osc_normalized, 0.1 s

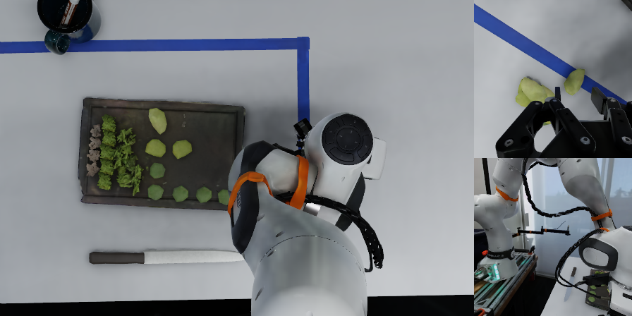R 500 -193 50, 0 -1 -100, 91 41 0, 50. Camera 450 -32 1117, 7 -1 -100, -15 -99 0

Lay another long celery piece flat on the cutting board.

[-0.001, 0.002, -0.030, 0.000, 0.000, 0.000, -0.13]
